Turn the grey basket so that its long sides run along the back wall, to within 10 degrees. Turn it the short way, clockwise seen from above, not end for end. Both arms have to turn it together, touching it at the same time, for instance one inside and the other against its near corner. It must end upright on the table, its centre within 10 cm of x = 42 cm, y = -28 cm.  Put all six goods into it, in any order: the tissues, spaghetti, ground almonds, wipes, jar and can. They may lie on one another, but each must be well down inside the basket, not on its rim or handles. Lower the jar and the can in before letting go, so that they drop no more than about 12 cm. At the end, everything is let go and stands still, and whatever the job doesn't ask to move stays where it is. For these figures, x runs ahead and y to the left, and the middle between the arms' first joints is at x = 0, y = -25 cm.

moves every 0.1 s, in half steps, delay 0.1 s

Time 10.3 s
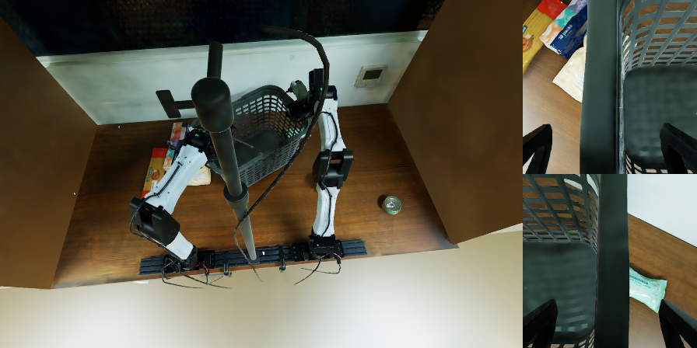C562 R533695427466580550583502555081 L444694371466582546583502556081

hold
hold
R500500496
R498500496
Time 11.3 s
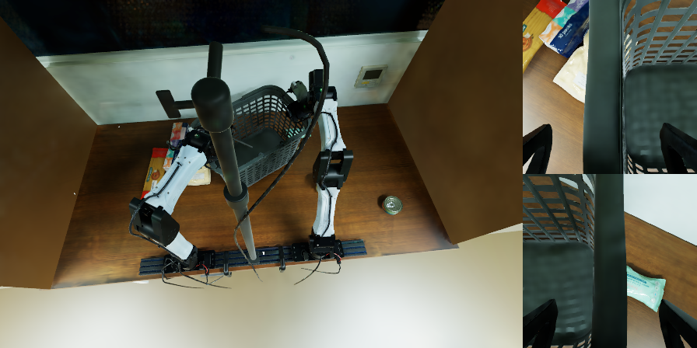C562 R533695427467580550584501554081 L444694371467583545583503556081

R498498496498498501460 L500498500500500500460
R497498499500498500460 L500500500500500500460
R497498504503498501478 L500500500500500500478
R496496502501498502489 L500500500500500500490
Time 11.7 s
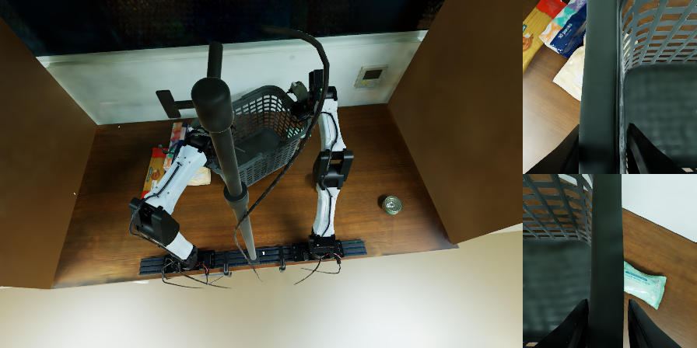C562 R533695426467580549584502554028 L444694371467583546583502556029

R500500504 L500500500498502501495
R501500497500506500500 L495500507500506500495
R506500488500510500500 L489500514501510502495
R510500475500516500506 L483500524499516503505
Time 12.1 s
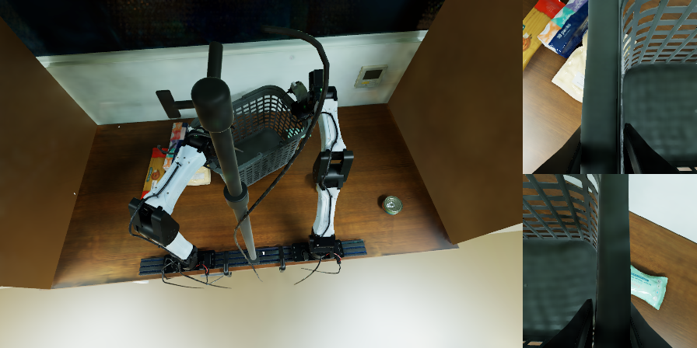C562 R533695426466580550584502554024 L444694371468583546583502555026

R512500465500522500500 L476500529499522503500
R512502456500526500500 L473502535497526504500
R511502450497528499500 L469502537497530504500
R509502445497530499500 L470502539496532506500
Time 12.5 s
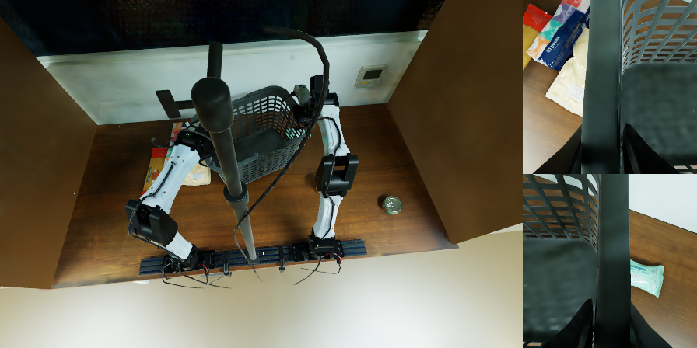C562 R536695421472579554590502544024 L441694377475583550589499546026

R506502444497530499500 L471502541496532506500
R507502441496532497500 L473504544497534508500
R507502441498532496500 L478504551497534508500
R508500443498534496500 L482504555499534507500
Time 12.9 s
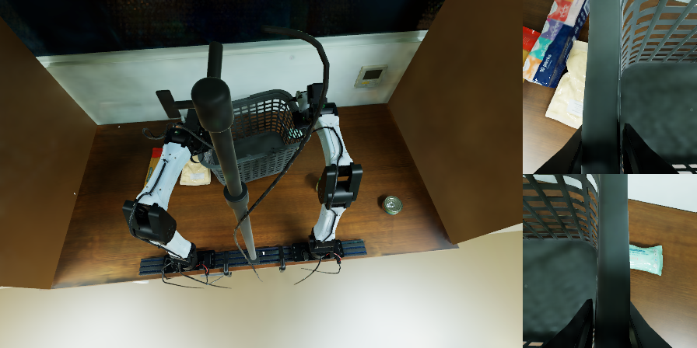C562 R536695412480579557596502529024 L436694383483583553595499532025

R508500443498534496500 L484502559499534507500
R503500452498528496500 L487502555499530507500
R501498460501524497500 L489502552499526507500
R501498470501518497500 L493502541501520506500
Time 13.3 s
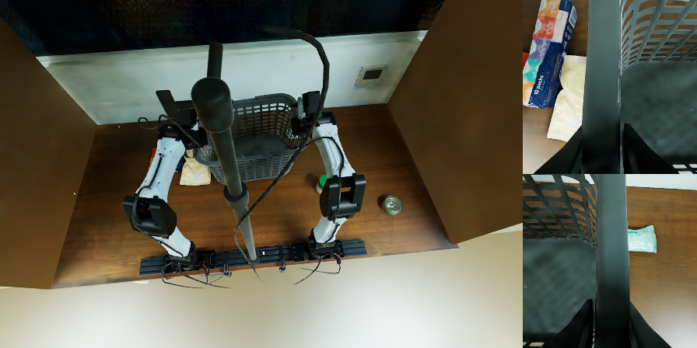C562 R537695404490580559599502514024 L433694389492583554598499517025

R502498477501512497500 L498502532501516506500
R502498486501508497500 L498502523501512506500
R500498491 L499502521499508507500
R499498494 L498502519499506507500
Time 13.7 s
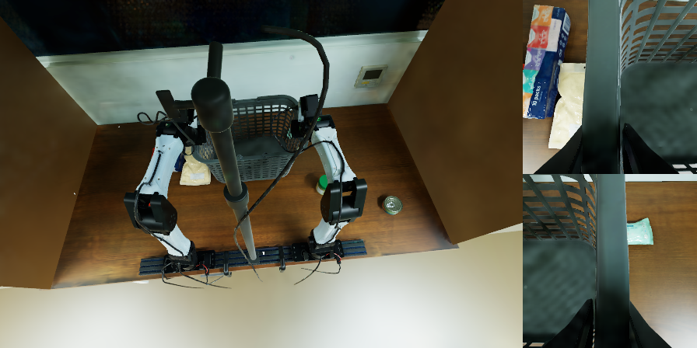C562 R537695401493580559600502508024 L433694392495583555599498512025

R499498494 L500502518499506507500
R500498496 L499502516501506506500
R498498496 L499502516501504506500
L499502512501504506500
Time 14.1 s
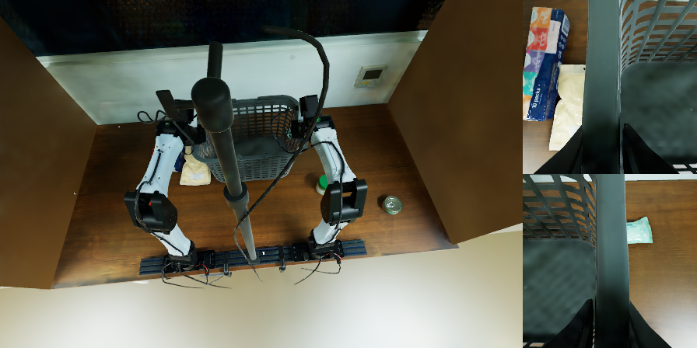C562 R537695400494580559600502507024 L433694393495583555599498511025

L498502510501502506500
L499502507
L496502506
L495502503
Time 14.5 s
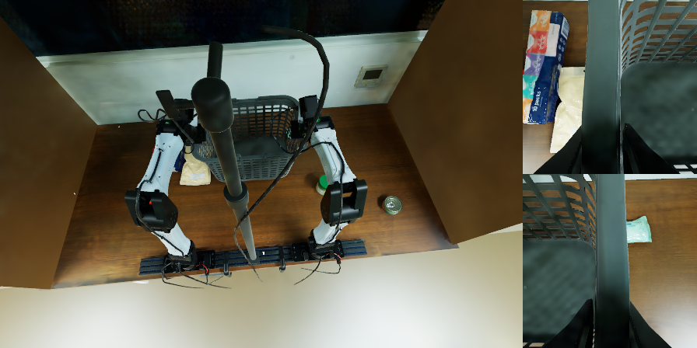C562 R537695400495580559600502505024 L433694394495583555600499509025

L496502502
L496502502
L496502502
L496502502
L496502502
L496502502
L496502502
L496502500
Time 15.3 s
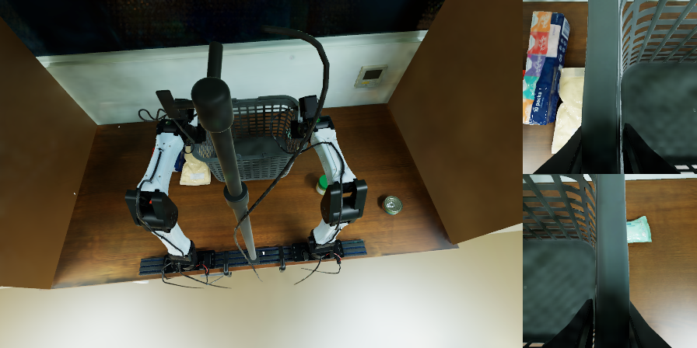C562 R537695400495580560600502505024 L433694394495583555600500509025

L496502502
L496502500
R498498501501496497540 L496502500498500501540
R500498500501496497540 L497502499498498501540
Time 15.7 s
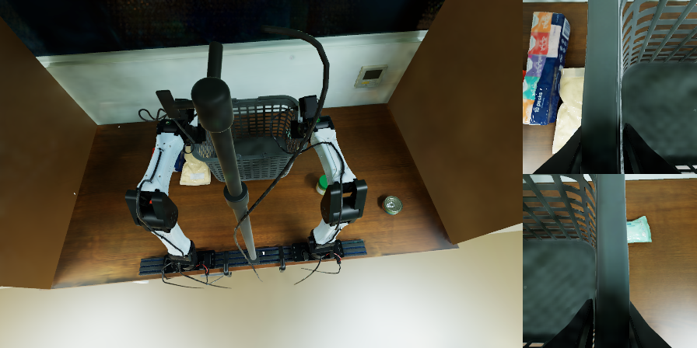C562 R537695400495580560600501507033 L432694394493583556600503509035

R508494503501504502537 L508496494498500492536
R516490506503512505517 L519484493502502486516
R516460501506512508509 L522452491507504483508
R516430497511512510500 L523422489514504482500
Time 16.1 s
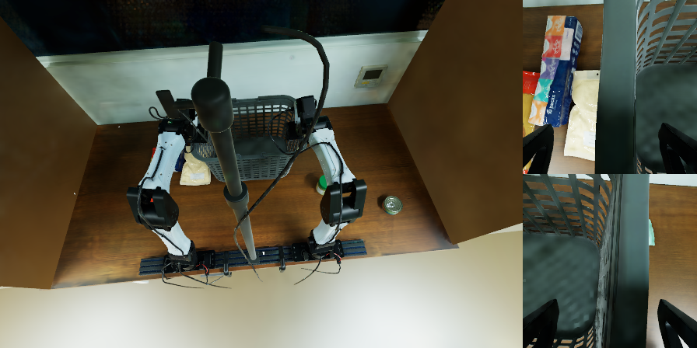C562 R535695400494580559599498513079 L430695395487583555599508511080

R524388477515516513500 L520386473515506481500
R531350463519518515500 L517364452513508480500
R554354438513524518500 L497372435507512479500
R579378424507532519500 L483388424503516479500
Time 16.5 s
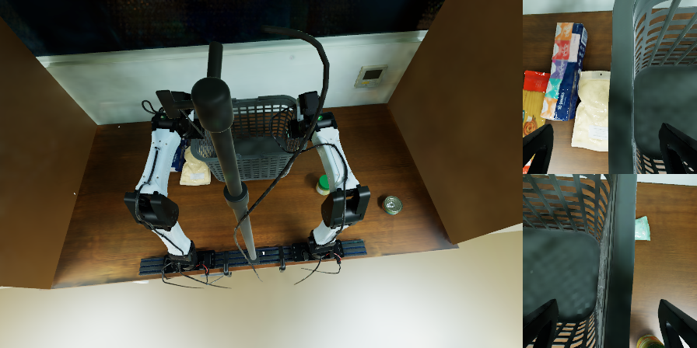C562 R537684394495581559599498512080 L429683392487582556599508511080

R610432416494544520500 L450442420493516477500
R625470415486550522500 L435482425489516477500
R640506417482558522500 L421532434483516475500
R646526421481560520500 L418566440482518476500
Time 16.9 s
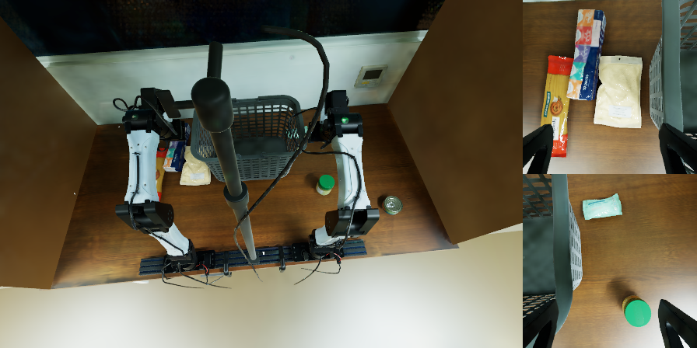C562 R555676378501585552600502494080 L413677381488586549599507511080

R646550421480560519500 L421598447480518476500
R643570420477558518500 L426610458482518477500
R638580422477556518500 L435620467487518477500
R636580423479556517500 L439630474488518479500
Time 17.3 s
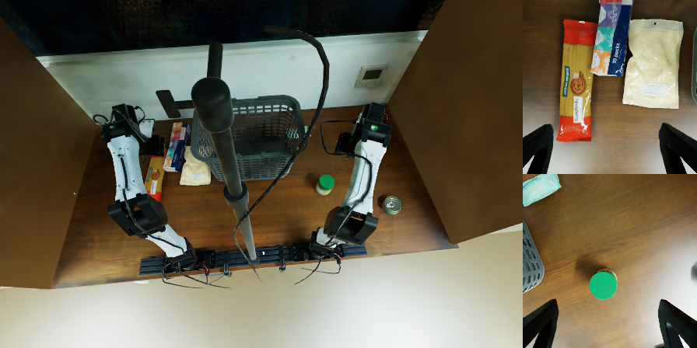C562 R580686365510592538593506463080 L392694373490593537599507509080

R636584428478556515500 L443646479487516477500
R639592433480556514500 L448650481487514477500
R639600433480556514500 L461636492494510478500
R639602428480556514500 L471622505501508479500
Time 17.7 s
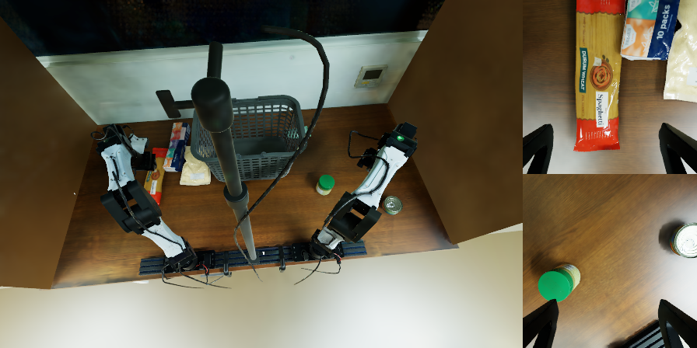C562 R602699353512596524579505439080 L376718370492596527600507505080

R633604427481556511500 L490582516509506482500
R628610425481554511500 L505552520512504483500
R608606434484548508500 L519520515514504482500
R594600446489542505500 L525508510511502481500
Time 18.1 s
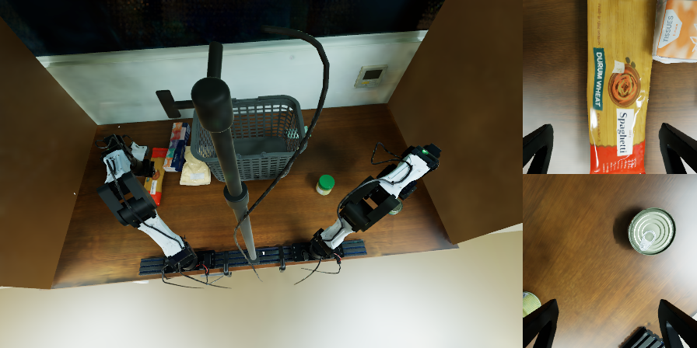C562 R623716343511599513562503422080 L369731372490596528600509502080

R568572465496532500500 L530506503509502478500
R550548476499526498500 L531506500507500479500
R530526483499522498500 L531506500507500479500
R521516483500520500500 L531506500507500479500
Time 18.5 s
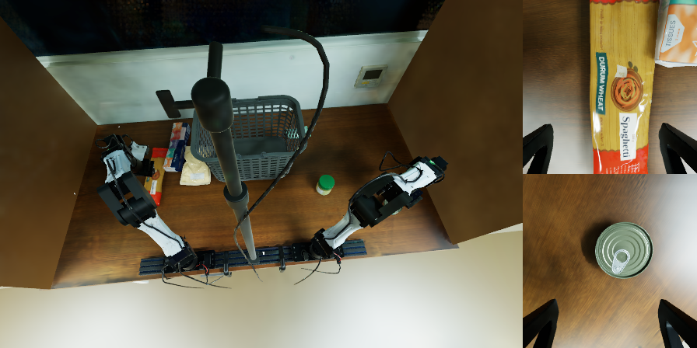C562 R632726340513599510556501417080 L368731373490595529599510502080

R513514480499520503500 L531506500507500479500
R513514480499520503500 L528502502508500480500
R513514480499520503500 L522498505509500482500
R514512482499520503500 L519496507506500486500
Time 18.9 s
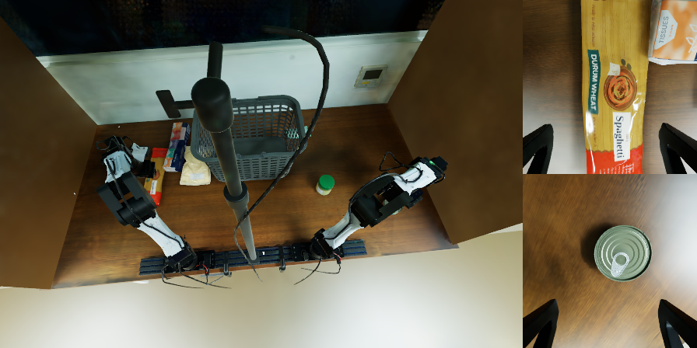C562 R633727340514599510555501417080 L370733372494595529600506501080

R510510484499518503500 L514494506506500490500
R507508492499512503500 L509496505504500494500
R505502496500506500500 L504496503
hold
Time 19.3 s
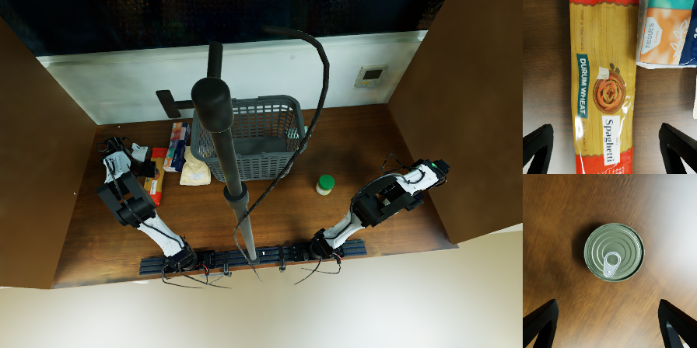C562 R634729338513599508549501413080 L372733373499595532600500502080

R503496501
hold
hold
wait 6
R500504500498500501525 L499504498498500501525
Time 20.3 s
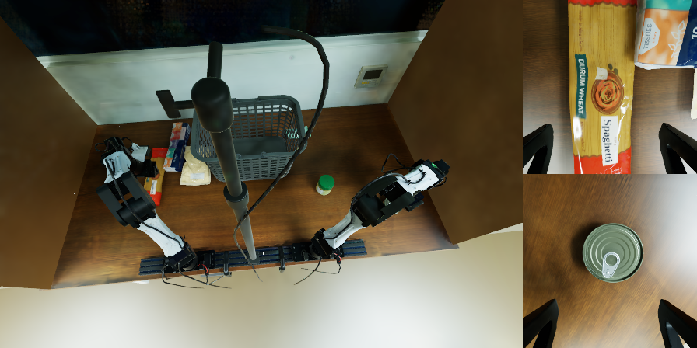C562 R634729338513599508548501412080 L372733373500595532600500502080

R499510498499500503525 L501510497497500499525
R501542497496500506512 L501546497494500496512
R505574496494500512500 L503580496488500494500
R507606497494500512500 L500612509489500496500
